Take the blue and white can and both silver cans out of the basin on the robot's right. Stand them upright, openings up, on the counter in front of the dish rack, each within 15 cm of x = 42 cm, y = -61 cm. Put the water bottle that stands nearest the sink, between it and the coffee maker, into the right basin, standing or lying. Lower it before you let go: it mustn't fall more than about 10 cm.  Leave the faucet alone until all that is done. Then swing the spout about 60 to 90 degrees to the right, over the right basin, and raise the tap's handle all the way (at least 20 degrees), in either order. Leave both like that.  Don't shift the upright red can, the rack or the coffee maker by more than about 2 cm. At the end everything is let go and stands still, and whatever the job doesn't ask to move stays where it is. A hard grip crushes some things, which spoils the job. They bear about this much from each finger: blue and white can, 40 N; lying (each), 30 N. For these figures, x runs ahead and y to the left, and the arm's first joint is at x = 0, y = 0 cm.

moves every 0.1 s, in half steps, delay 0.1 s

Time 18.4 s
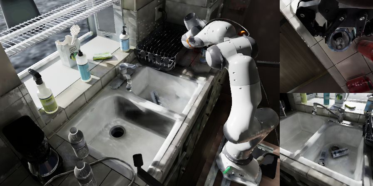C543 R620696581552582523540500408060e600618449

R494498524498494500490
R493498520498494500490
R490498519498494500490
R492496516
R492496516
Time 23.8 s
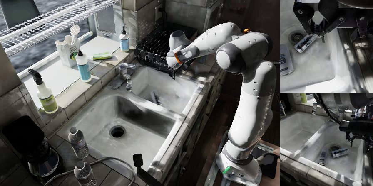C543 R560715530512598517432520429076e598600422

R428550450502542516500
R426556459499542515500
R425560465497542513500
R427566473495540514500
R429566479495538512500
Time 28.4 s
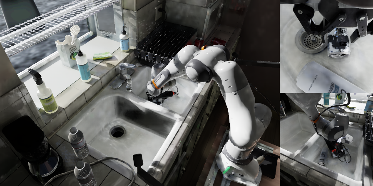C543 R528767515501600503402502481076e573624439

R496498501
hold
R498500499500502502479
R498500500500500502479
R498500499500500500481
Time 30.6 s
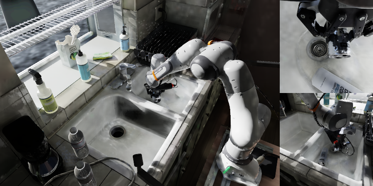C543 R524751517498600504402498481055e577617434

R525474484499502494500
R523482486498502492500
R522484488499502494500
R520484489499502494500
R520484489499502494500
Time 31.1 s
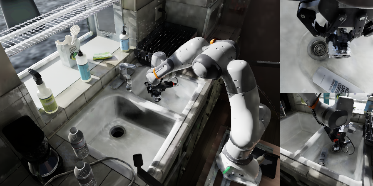C543 R525747516498600503402498481055e578614432

R518484489499502494500
R518482491499502494500
R517482492
R511486493
R507492494
R501498496
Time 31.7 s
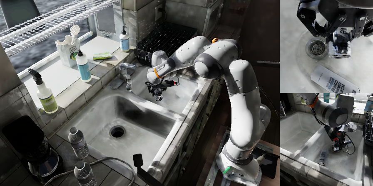C543 R527745515500600503402500481055e579613431

hold
R499504502
R499504502
R499504504
R499504504
R499504504
R499504504
R497504505
R497504505
R497504505
R497504505
R497502505
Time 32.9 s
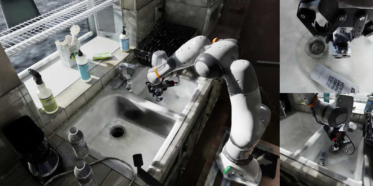C543 R527745514500600502402501482055e580612431

R497502505
R497500505
R497500505
R508484500500492494500
R521468495501484487500
R544452487499474478500
R560438475495466470500
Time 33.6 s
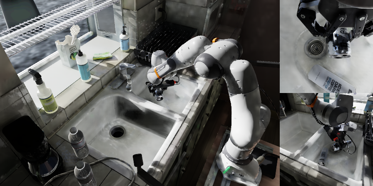C543 R529744515504600504403505478055e580612430

R571428470493460465500
R574424467493458463500
R577424469493458463500
R577428469491458463500
R579430470491458463500
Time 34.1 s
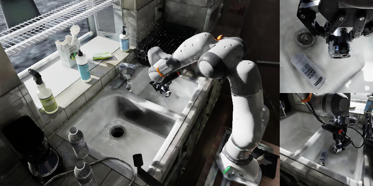C543 R541733514526596505414526455055e582608426

R582430471490458461500
R581430476488458462500
R581430478488458462500
R580428482486460462500
R581428486486460460500
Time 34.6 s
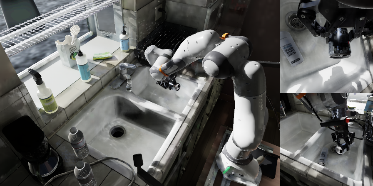C543 R553723513546588511435542437055e584605422

R581426492486460460500
R580426497486462460500
R576428500486462462500
R575428502486462462500
R574428506487462464500
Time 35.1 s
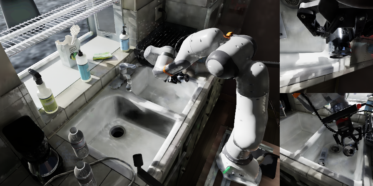C543 R568708517566572520467552421055e587603419

R574428506487462464500
R573430511487460464500
R573432513487458464500
R570438518487458464500
R569442520486458462500
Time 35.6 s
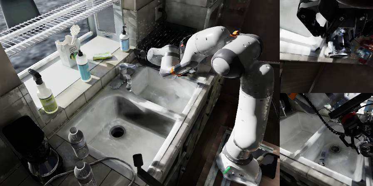C543 R579697524575557533497554416055e591600417

R564450527486458462500
R560458535486458462500
R554470544486460462500
R550480553485460463500
R546490563484462461500
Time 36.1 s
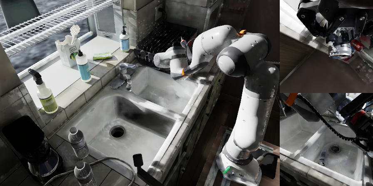C543 R592685535578535552534545418055e595598415

R544496569484464461500
R541506574484466461500
R536514580484466461500
R533522582486468460500
R529526585486468460500
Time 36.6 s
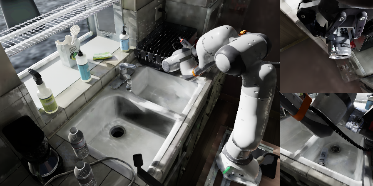C543 R600681550572518567561529426055e595599419

R525532584486472462500
R520536582487474466500
R513532561490482476500
R508536549491486480500
R504538540490488484500
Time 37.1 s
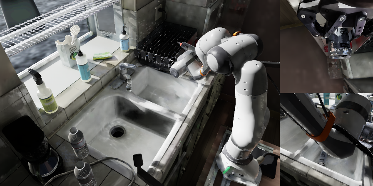C543 R605684563564505577576512436055e591604426

R503538536491490488500
R506536532491490490500
R507532527492492494500
R507532519493494498500
R506532515494496500500
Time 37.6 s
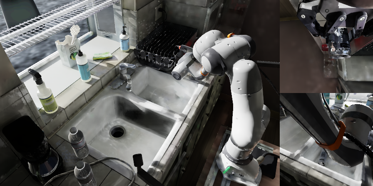C543 R605688569559500580580502441055e588608431

R505534511494496501500
R504532509494496501500
R506532507495498503500
R505530505495498503500
R505526503495498505500
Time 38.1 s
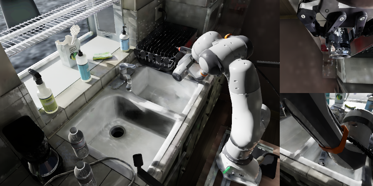C543 R605690571558499581581499442055e586610432

R505522503495498505500
R504520501495498505500
R504518501495498505500
R504518501495498505500
R506514500
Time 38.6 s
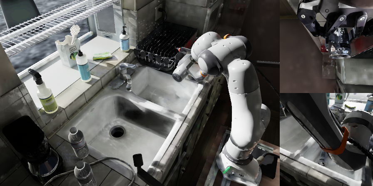C543 R605692571558500581581499442055e586610433

R504510499
R500506498
R498504499
R495500497
R498500499
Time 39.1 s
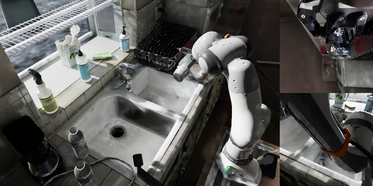C543 R606694571558502582582499442055e586610433

hold
hold
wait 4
R500498498502502500523
R500500498502502500523
R492500485500502500522
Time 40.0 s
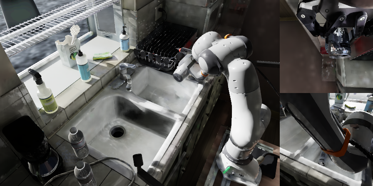C543 R606694571557502582582500443061e586610433

R483500471500502502513
R470502446499506504500
R462504423496510507500
R459508401491516515500
R458510391486520518500
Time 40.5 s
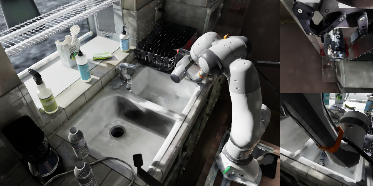C543 R601695567558505581581502441079e586609432

R462510388483522521500
R468514388477526524500
R474520389474530529500
R478524394473534531495
R479526398471534532495
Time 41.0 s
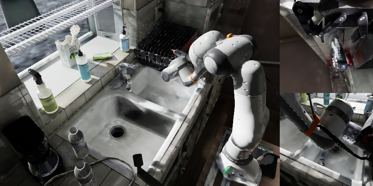C543 R592700551567524570570509430078e588605425

R478530402471534532495
R477530409471534534500
R472530414471534534500
R468530419469534534500
R462530423469532534500
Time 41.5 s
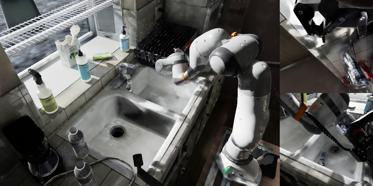C543 R588706536571548551553512416073e591602421

R457532426469532534500
R452534430471534534500
R448536431469534534500
R444538432471534534500
R442542434471534534500
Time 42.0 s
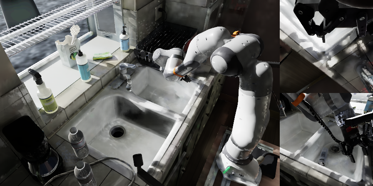C543 R578713522563573525529507404073e592601421

R443546438471534534500
R442548442469534534500
R444550448469534534500
R442550450469534534500
R441550453469532534500
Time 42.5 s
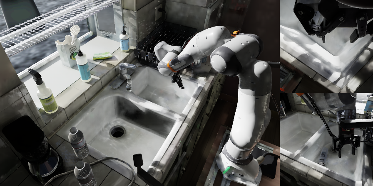C543 R568720512548588502508498400073e592602422

R439552453472532536500
R437552454472532536500
R435554454472532538500
R438554460476528535500
R444552466479524532500
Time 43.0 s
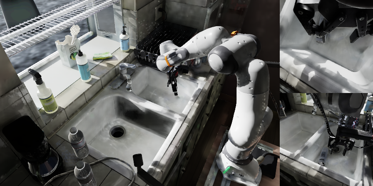C543 R557728502524595478487481403073e591604426

R451552467481522530500
R452552465482520527500
R456556464483520525500
R459558461485518524500
R466558463489514521500
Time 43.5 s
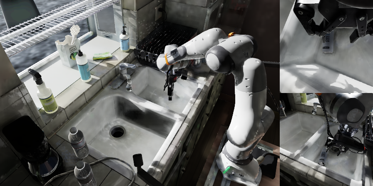C543 R548736496501593464476465409073e591606430

R473552466490510517500
R480546470493508514500
R484538475495506512500
R487530481496504509500
R491528482498504507500
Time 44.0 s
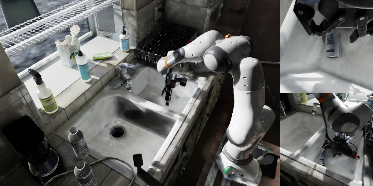C543 R543744491491591460473459413073e590609433

R492526483498502507500
R494528483498502507500
R494526485
R497526486
R497524488
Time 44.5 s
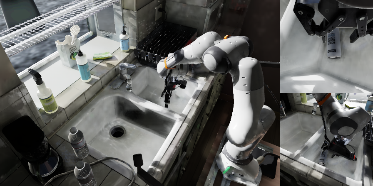C543 R542747489489591459472458414073e589609434

R498520490
R498516490
R498512492
R498512492
R498510492
R498510492
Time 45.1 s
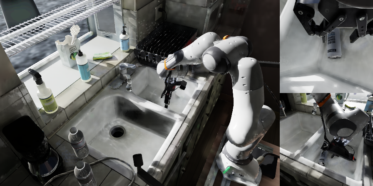C543 R542748489488590459472457414073e589610434

R500510494
R501508496
R501504498
hold
hold
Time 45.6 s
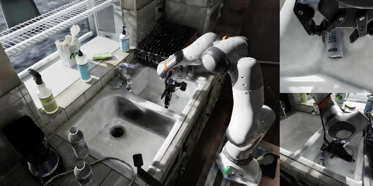C543 R542750488487590458473456414073e589610434

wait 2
R499524488500502498500
R500550473497502497500
R497570462
R491584457
R489572464
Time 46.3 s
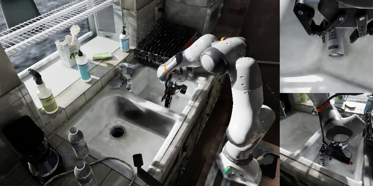C543 R542754486487590458472456415073e588611435

R489558472
R490536484
R491520490
R493508496
R493504498
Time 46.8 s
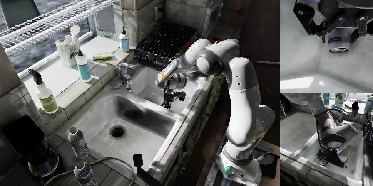C543 R541765480488590457472456415073e584616438

R495502497
R495502497
R495502497500500500481
R495502497500500500481
R495502497500500500483
R495502497500500500492
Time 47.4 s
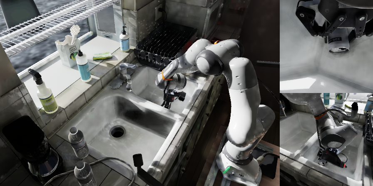C543 R541765480487590457472456415059e584616438

R497502497
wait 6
R503488505
R505474513
R509440529
R515406546
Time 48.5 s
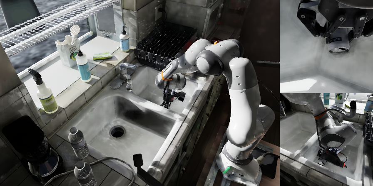C543 R540765480487590457472456415055e584616438

R517386551
R520380549
R519400534
R520424524497500495500
R519450512496500493500
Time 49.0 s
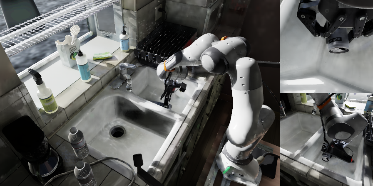C543 R541750488485590459473457414055e588611435

R518466508496500493500
R517474504494500493500
R516476504495500495500
R516476504497500495500
R516478506497500495500
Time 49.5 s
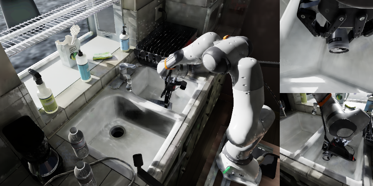C543 R541748489486590459473456414055e589610434

R516478506497500495500
R512478507
R509482504
R504490501
hold
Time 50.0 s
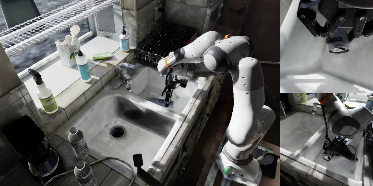C543 R543745490488590458472456415055e590609434

R499502496
R499504496
R497504497
R497504497
R497504497
R500504498
R500504498
R500504500
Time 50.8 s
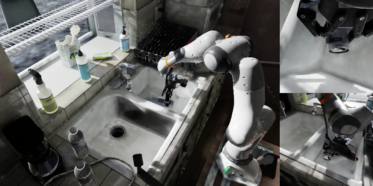C543 R543744490488590457472456415055e590609433

R500504500
R500504500
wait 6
R507480511504496493500
R516458517507490486500
R530432528512482474500
R537406534516478465500
R545392538517474459500
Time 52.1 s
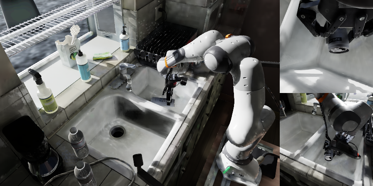C543 R546741492499592461474462411055e590608432

R549388539516474457500
R551392539516472457500
R555398540516472457500
R555402540516472455500
R558404541516474455500
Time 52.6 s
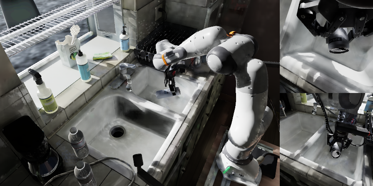C543 R555724500530592475484479403055e590605426

R558404541516474455500
R558404543514474455500
R556406542514474455500
R556408542512474456500
R553410540512476458500
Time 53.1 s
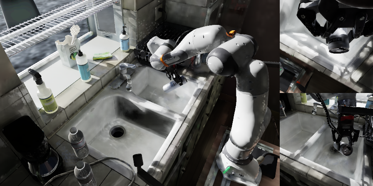C543 R565708509558581494499493400055e589604423

R551412541510476458500
R554412542510476458500
R557414546510474458500
R560420549510472458500
R563426548510472456500
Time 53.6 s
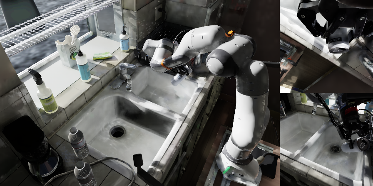C543 R575694519577562514515502401055e587603422

R569436547510472456500
R573444546510472456500
R578454547508472459500
R578462549509472461500
R579474552509472463500
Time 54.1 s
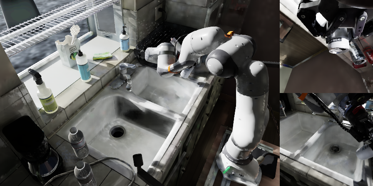C543 R586684531587536534534505406055e587603421

R577482553512470464500
R575496551510472467500
R567504545509476471500
R551508531506484482500
R541516525505488486500
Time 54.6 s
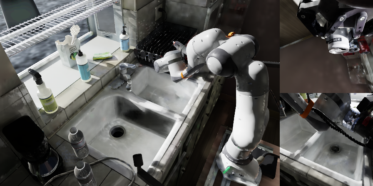C543 R598681542585512551551502414055e588603423

R532520523505490488500
R531522523503490489500
R530522521503492489500
R527518518502496493500
R522516513
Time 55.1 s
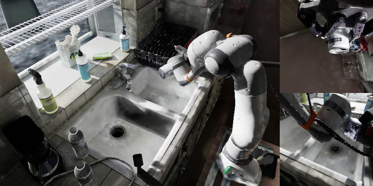C543 R603685546582504558558501418055e588605425

R517516510501498498500
R516516508
R516518508
R518516508
R516516506
